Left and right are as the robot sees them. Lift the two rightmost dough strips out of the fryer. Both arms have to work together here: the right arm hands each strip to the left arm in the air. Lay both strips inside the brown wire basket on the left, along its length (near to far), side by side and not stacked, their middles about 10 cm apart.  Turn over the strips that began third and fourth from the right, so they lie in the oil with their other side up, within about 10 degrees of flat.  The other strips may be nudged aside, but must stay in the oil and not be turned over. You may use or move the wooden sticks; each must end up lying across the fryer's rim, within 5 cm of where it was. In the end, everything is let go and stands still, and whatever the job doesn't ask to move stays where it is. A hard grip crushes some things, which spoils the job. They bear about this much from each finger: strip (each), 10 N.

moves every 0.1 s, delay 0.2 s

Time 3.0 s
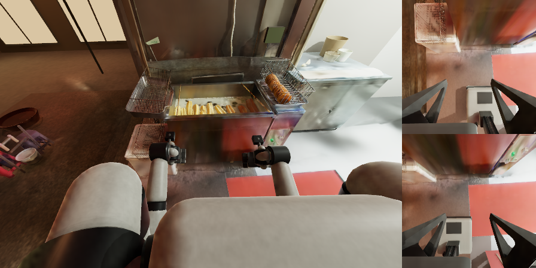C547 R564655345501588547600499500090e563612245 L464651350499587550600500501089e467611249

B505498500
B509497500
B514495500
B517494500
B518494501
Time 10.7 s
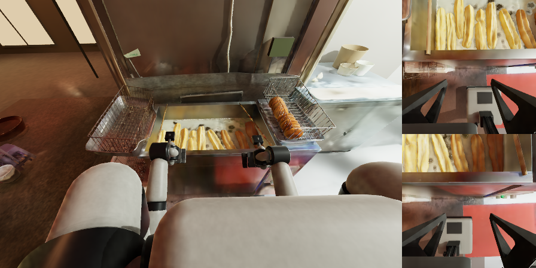C547 R564653345500588547600499502090e565610245 L465649349499587550600500502089e469609248

B518494501
B518494501
B518493500
B518493500
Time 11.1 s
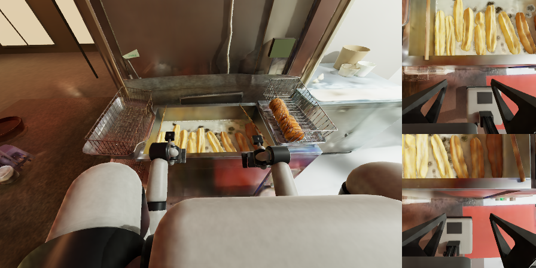C546 R561654351501588547600499500090e561611251 L462650357500587550600500500089e464610256

B518493501
B519494501
B519494501
B519494501
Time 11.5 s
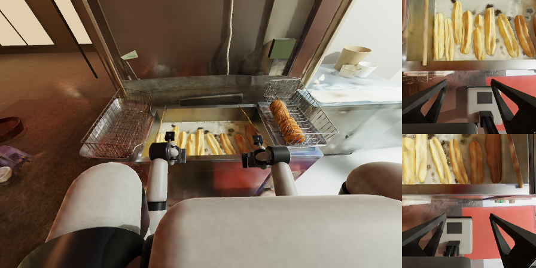C547 R563655345500588547600499501090e564612246 L464651350499587550600500501089e467611249

B519494501
B518494501
B518493500
B518493501
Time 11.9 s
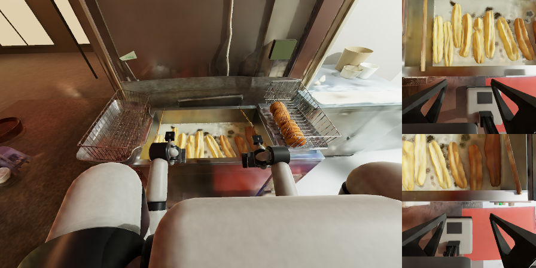C546 R562651345500588547600499500090e562609245 L463648350499587550600500501089e465608249

B518493501
B519494501
B519494501
B519494501
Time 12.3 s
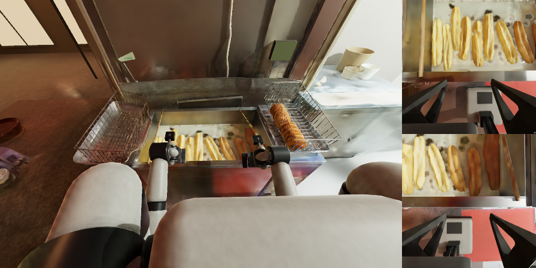C547 R558652349500588547600499502090e559609250 L459648354499587550600500502089e463608252

B518494501
B518493500
B518493500
B518493501
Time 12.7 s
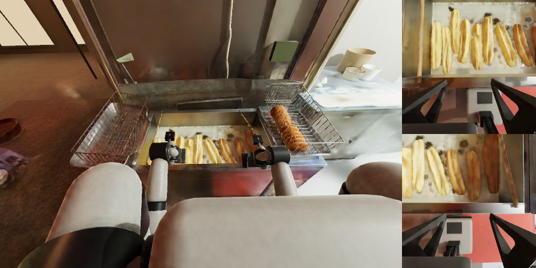C547 R563655346500588547600499501090e563613246 L464652351499587550600500501089e467612250

B519494501
B519494501
B519494501
B519494501
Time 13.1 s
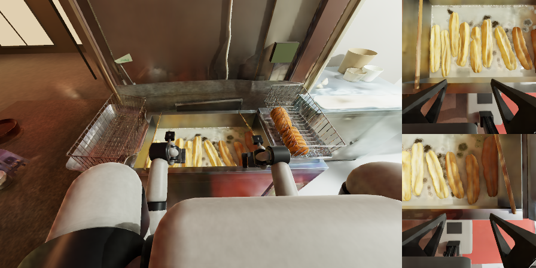C547 R561654347500588547600499501090e562612248 L462651352499587550600500501089e466611251

B518493501
B518493500
B518493500
B518494501
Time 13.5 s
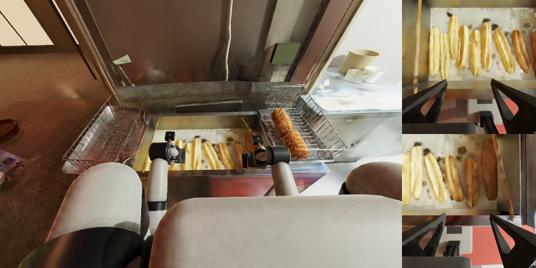C547 R564654346500588547600499501090e564612246 L465651351499587550600500501089e467611250

B519494501
B519494501
B519494501
B518493501
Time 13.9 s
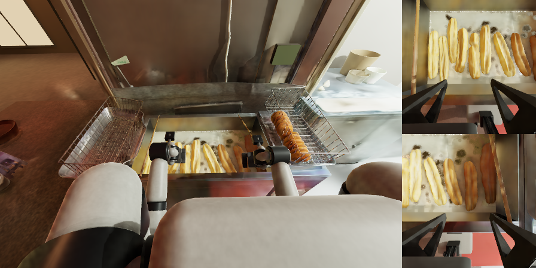C547 R562654346500588547600499501090e562612246 L463651351499587550600500501089e466611249

B518493501
B518493500
B518494500
B519494501
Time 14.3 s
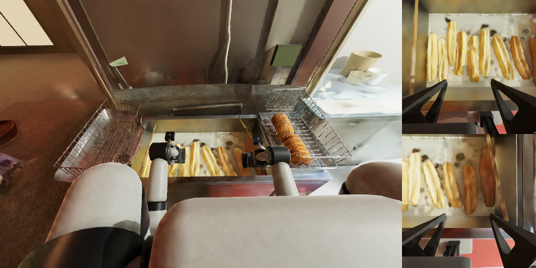C546 R562654348500588547600499501090e563611249 L463650353499587550600500501089e466610252

B519494501
B519494501
B518494501
B518493501
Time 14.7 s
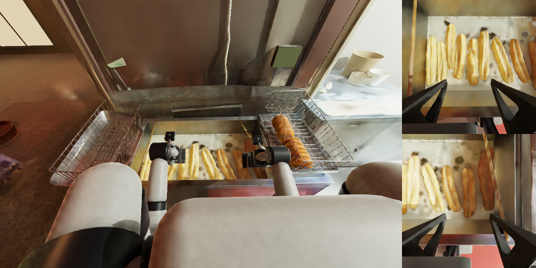C547 R563653345500588547600499500090e563611246 L464650351499587550600500500089e467610250

B518493501
B518493501
B519494500
B519494500
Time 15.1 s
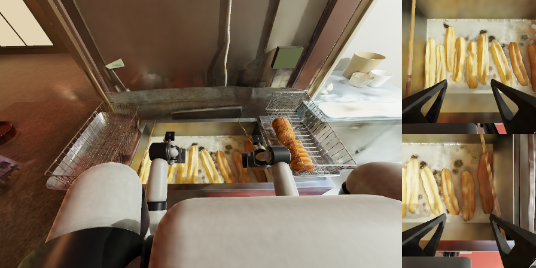C547 R562654346500588547600499501090e562611247 L463650351499587550600500501089e466610250

B519494501
B519494501
B518493501
B518493501
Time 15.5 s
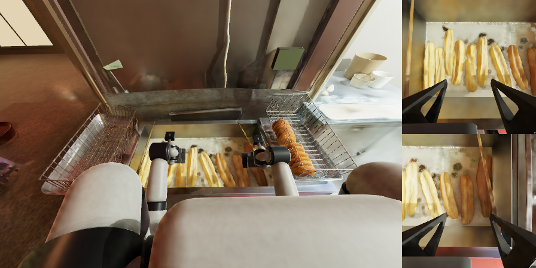C547 R560656344499588547600499502090e562614244 L461653347498587550600500502089e466613246

B518493501
B518494500
B519494500
B519494501
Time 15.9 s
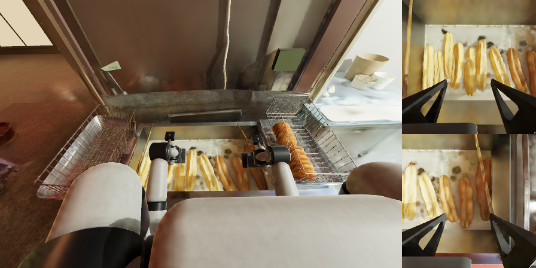C548 R561656345500588547600499501090e561614246 L462653351499587550600500501089e465613249

B519494501
B518493501
B518493501
B518493501
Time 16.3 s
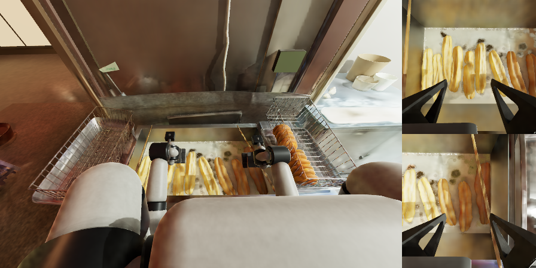C547 R560657345500588547600499501090e561614245 L461653349499587550600500501089e464613248

B518494501
B519494500
B514495500
B509497500
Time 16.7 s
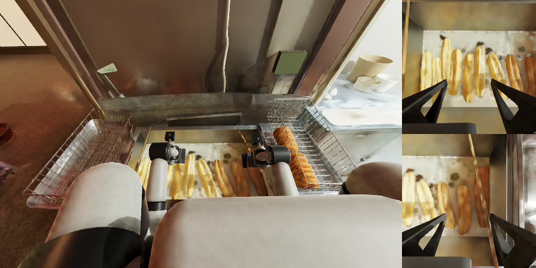C547 R561655346500588547600499501090e562612247 L462651351499587550600500501089e466611249

B505498500
hold
hold
hold
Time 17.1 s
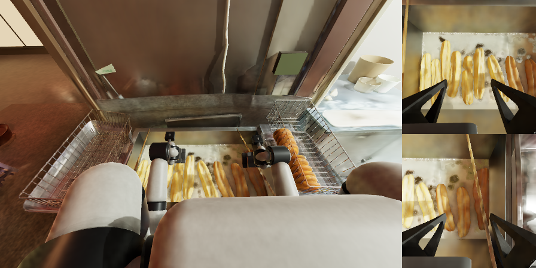C547 R560658349500588547600499501090e560615250 L461654354499587550600500501089e464614253

hold
R506506507500496497495
R513512514500491493495
R518516519501488491492
R518514520501488491492
R513509512501493494492
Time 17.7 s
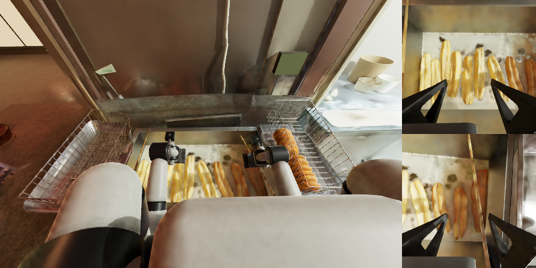C547 R562660351501589546600496506084e565614251 L461654354499587550600500501089e464614253

R509508511501496496492
R506510511501496497492
R506512510500496497492
R505506507500498498492
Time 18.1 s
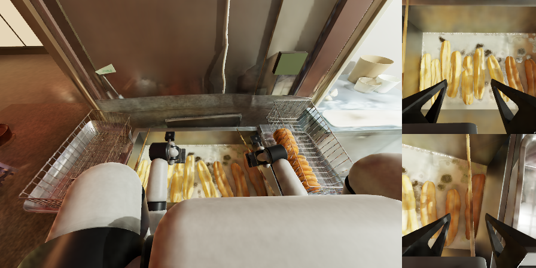C547 R567665357503588548598487517069e573611256 L461654354499587550600500501089e464614253

R501505507500499500492
R500506506501499500492
R500507505501499500492
R498507505500499500492
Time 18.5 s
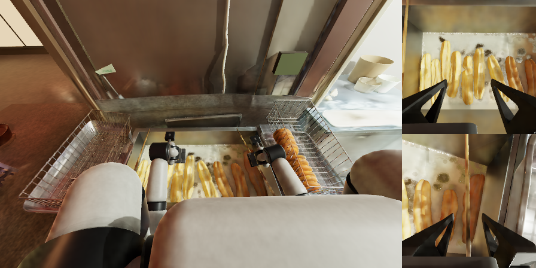C547 R569669360504588548597485520056e575610258 L461654354499587550600500501089e464614253

R499506506500499500492
R498505507501499500492
R499503505501500500493
R498501503
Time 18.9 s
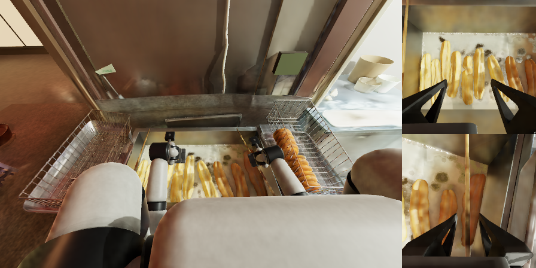C547 R569672361504588547597485520042e574610260 L461654354499587550600500501089e464614253

R499499502
R500500502500500500492
R500500502500500500495
R500499502500500500492
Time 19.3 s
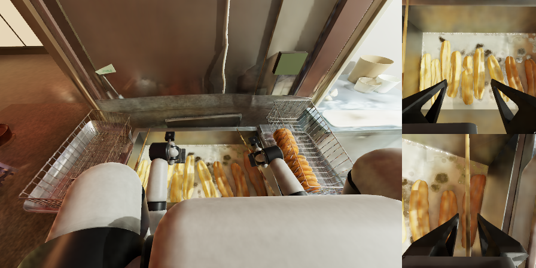C547 R568672361504588548597485520037e574610260 L461654354499587550600500501089e464614253

R500499501500500500492
R499500501501499500492
R500500501500499500492
R500501500500500500492
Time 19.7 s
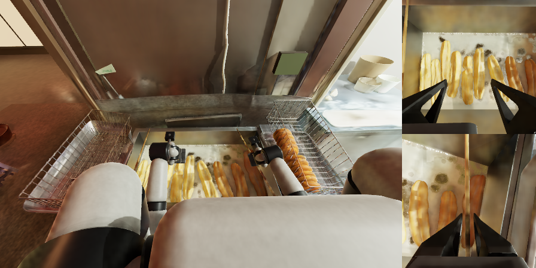C547 R569672362504588548597485520021e574610261 L461654354499587550600500501089e464614253

R500500500500500500493
R501501499500500500495
hold
hold
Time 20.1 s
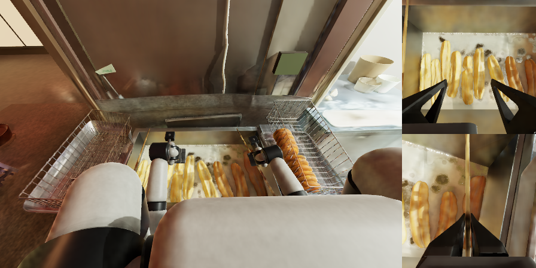C547 R568672362503588548597485520010e574610261 L461654354499587550600500501089e464614253

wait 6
R508500501500501498500 L504500501500500492500
R516500501501503495500 L509500501500500485500
R522501501501504493500 L510500501500500482500
R526501501501504492500 L514501501499500481500
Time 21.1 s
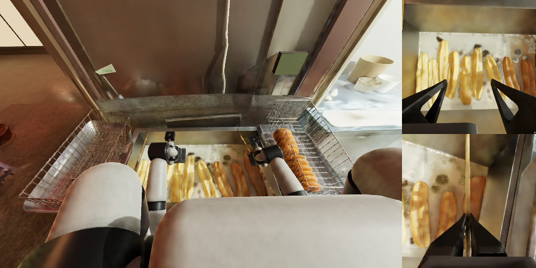C547 R569672362504587548597484520009e574610261 L462654354505586550600494501089e464614253

R515500501501502495500 L513501501499500481500
R508501500 L513502501499500481500
R505501500500501499520 L512499502500500481500
R505501500500501499520 L512499502500500481500
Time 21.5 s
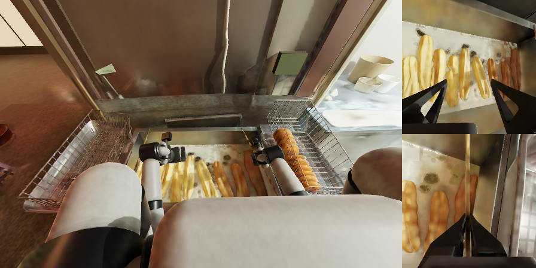C547 R574672363511586549596478517009e574610261 L467654355527582550595469501089e465614254

R501489493500501499513 L512500502500500481500e494499504
R497477487 L512500502499501481500e492498504
R483481486499504504500 L508500502500500483500
R471495486496507508500 L507499503500500484500
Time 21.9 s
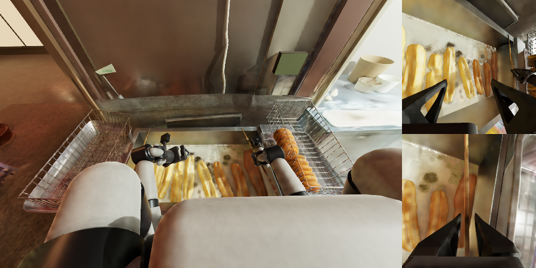C547 R575669362512586549596477516027e574610260 L473654355549572550583444501089e465614255

R472501489496506508500 L507499502500500488500
R472506491497506510500 L506498503500500489500
R467509492497508512500 L507497504501500486500
R470511491496507511500 L506498503501500488500e492498502
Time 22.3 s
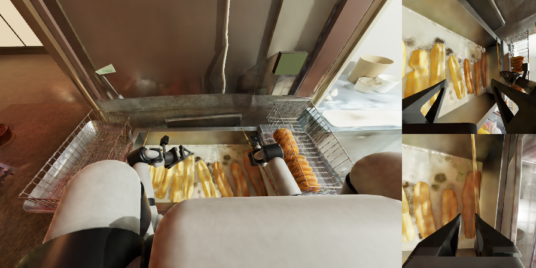C547 R568666357510588546598483510028e569612258 L475654355560563549572430501089e464614256

R480517490498504506520 L506498503500499487500
R484526489499502504520e480504490 L506499503500500485500
R486536484498501503534e483504488 L507499503500500483500
R488536485498500503524 L506498503500500485500
